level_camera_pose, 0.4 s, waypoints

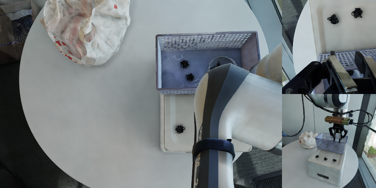R 208 627 107, -1 100 -1, -99 -1 12, 40. Camera 933, -7 98 19, 100 7 0
R552657277499600499401499512040

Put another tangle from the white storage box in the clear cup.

R553687262500600499401500511040
